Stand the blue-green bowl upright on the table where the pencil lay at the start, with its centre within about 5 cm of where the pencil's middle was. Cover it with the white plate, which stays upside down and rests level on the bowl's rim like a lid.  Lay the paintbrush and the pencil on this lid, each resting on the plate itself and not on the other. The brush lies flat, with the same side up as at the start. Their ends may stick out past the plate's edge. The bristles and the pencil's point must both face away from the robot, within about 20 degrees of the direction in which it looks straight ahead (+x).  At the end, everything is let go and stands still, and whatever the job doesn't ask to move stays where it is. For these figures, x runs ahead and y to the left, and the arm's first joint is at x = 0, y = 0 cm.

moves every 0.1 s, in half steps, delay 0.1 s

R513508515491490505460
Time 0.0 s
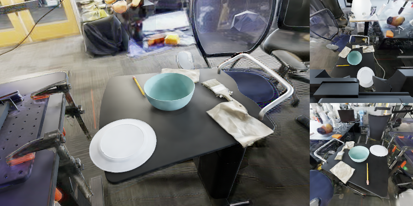C538 R465510350572566522530499405074

R528516531483480508460
R541530548475468515473
R541548555468462520495
R535562556465460523511
R529566556463458522500
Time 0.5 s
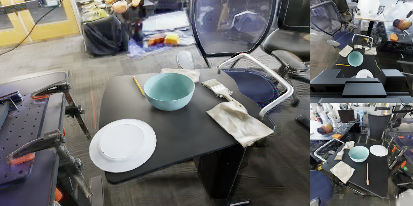C538 R474511358566571525544491410035

R512550535472468518500
R509552533472468518500
R510556536472466518500
R511550534475472515500
R507564541474468517500
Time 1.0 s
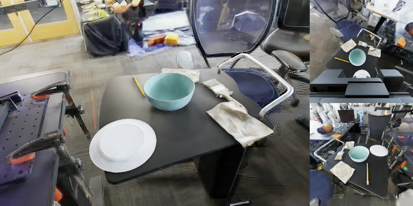C538 R480519368555579527562482424033

R503572541471466519500
R504558533474470517500
R505566540474468517500
R500572538474466518500
R500566533477470516500
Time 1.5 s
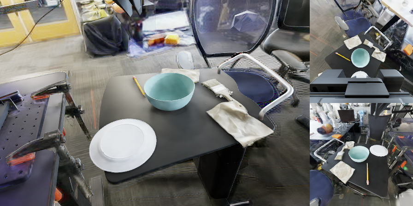C538 R484528378545586526576478439033

R495576538474466517500
R493582539474464518500
R494572537476468518500
R490580540476466518500
R485584537476464518500
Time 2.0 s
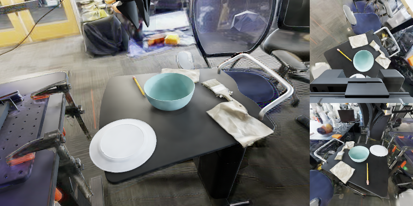C538 R487539387535591523588477458033

R485580533477466516500
R482586533476466518500
R480590533475464519500
R481586531476466518500
R473592529476466518500
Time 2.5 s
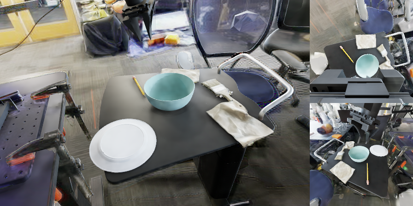C538 R487551396525595519595479479033

R467594527476464518500
R468590525476466518500
R468594525478464518500
R467598524478464518500
R462596520478466518500
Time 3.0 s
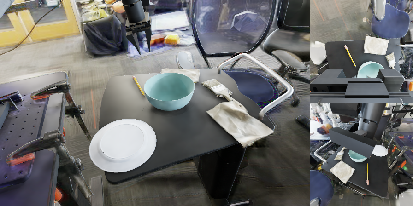C538 R484566405516598514599484501033

R459596516478466518500
R456592513479468517500
R459582507480470515500
R465572503482474514500
R474552499485482513500
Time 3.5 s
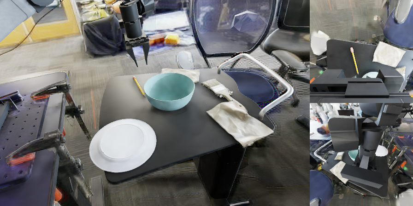C538 R480580410508599507597491521033

R476546495488484512500
R475542493488486512500
R471546491488488512500
R471550491488488512500
R471550491488488512500
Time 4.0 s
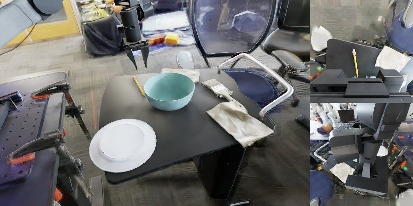C538 R478584412506600505595493529033

R474542490489490510500
R476540491489492510500
R476538491489492510500
R476540491489492510500
R475538488489492510500
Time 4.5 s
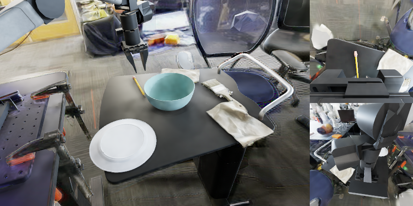C538 R477587413504600504594495533033

R476534486489494510500
R478530485491496509500
R480528486492496507500
R480528486492498507500
R480528486492498507500
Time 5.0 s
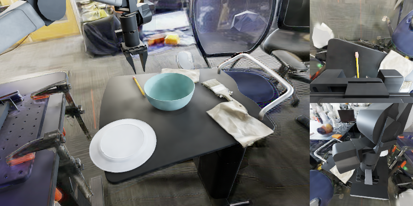C538 R476589413503600503594496535033

R484524488492498507500
R485522489493498506500
R488520488493498506500
R493508492
hold
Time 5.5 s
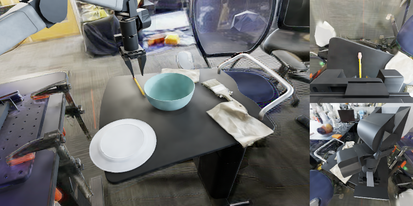C538 R474592412500600499593500536033

R502496501
R502496501
R502496501
R503496504
R503496504
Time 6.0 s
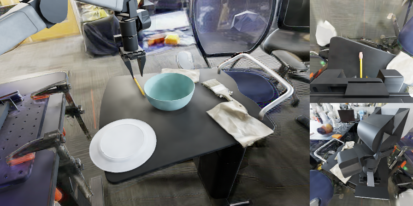C538 R474592411499600498593501536033

R503496504
R503496504
R503496504
R503496504
R500516504
R500532504
R498534504
R495546502
R492550498
R492550498
R493546497
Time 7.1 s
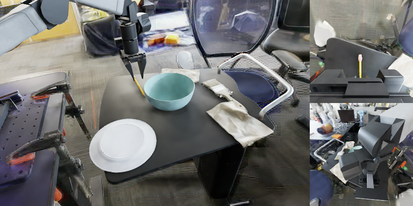C538 R474596412500600499593500536033

R495540497
R496530498
R496530498
R496532498
R496530498
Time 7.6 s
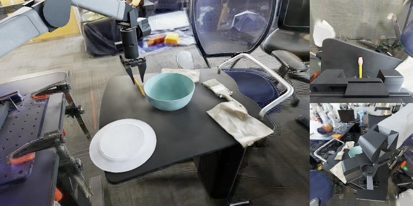C538 R474600412500600499593500537033

R495532496
R496530498
R498524499
R498520499
R498520499
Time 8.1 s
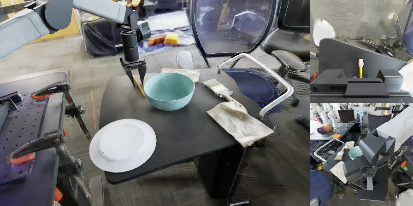C538 R473602412500600499593501537033

R498520499
R498520499
R498520499
R498520499
R498520499
R498520499
R498520499
R498520499
R498520499
R498520499
R498520499
R498506499
R498494499
R498498499
R498504499
R498504499503500504467
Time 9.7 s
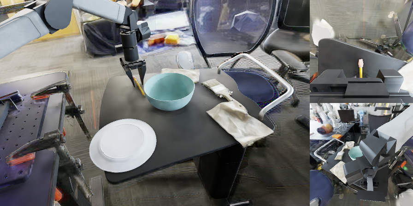C538 R473602412501600498593500536033

R498504499503500504467
R493504497502498505481
R491504496500498504495
R493504497500498504496
R494504495500498504495
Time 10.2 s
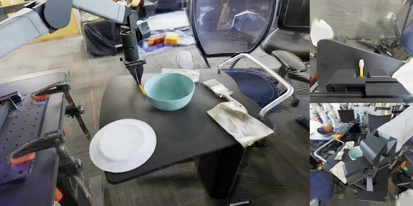C538 R474602413502600499593498536005

R494504495
R494504495
R494504495
R494504495
R494504495
R494504495
R494504495
R494504495
R494504495
R494504495
R494504495
R494504495
R494504495
R494474495
R494446495
R495402496
R497358496503500504496
R505324485504488502496
R515334496508488497496
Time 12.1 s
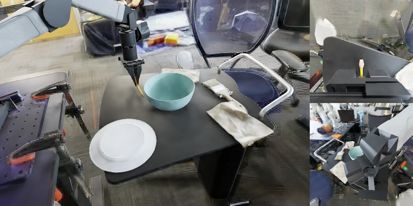C538 R472599410498600496593503537005

R521330483510478494496
R515372450506468496496
R505406414499456502496
R512432433502466501496
R516444443506464496496
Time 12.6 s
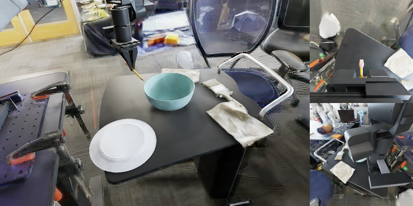C538 R471580402497600496586505551005

R512448451512458493496
R502446454510462494496
R503446453512460493496
R509452458517460488496
R499460451513462491496
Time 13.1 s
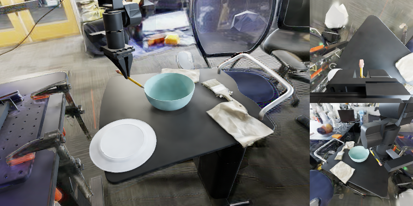C538 R468580389495600494572507569005

R494476451511464492496
R497492459513464491496
R501490474511472490496
R507504486511478490496
R518514500514482489496
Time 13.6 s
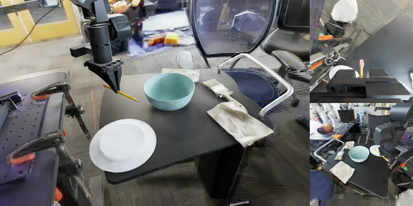C538 R461585376494600494557509581005

R522532506512486488496
R522544506511492490496
R521550508509496491496
R515552505507498494496
R514534502504500495496
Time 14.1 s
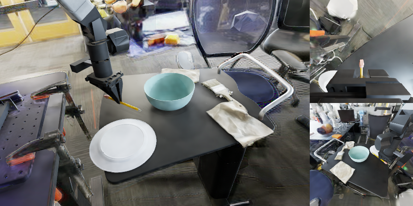C538 R461597375497600497552504585005

R517518506504500495496
R519506507506500496496
R515504505
R513498502
R511496501
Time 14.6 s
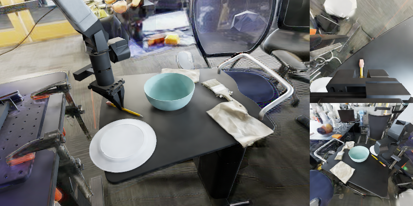C538 R461603376499600499552502586005

R511496501503500499516
R511498501503500499516
R509496500503500499515
R514498509506500496500
R514498509506500496500
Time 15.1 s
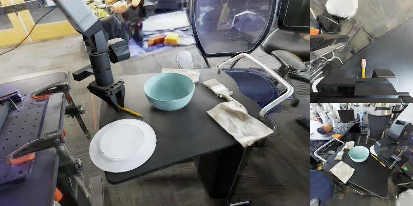C538 R461603375498600497552504585021

R514498509506500496500
R517462510506500496500
R520426514506500496500
R523380513506502496500
R524338514506504496500
R526358515507504494500
R530380507506520492500
